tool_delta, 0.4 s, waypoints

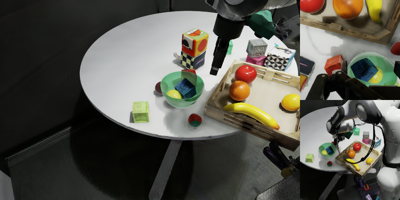R 178 403 532, -12 99 1, -34 -3 -94, 83. Camera 561, -5 71 70, 100 8 0

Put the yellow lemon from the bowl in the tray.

R421518540491496428499
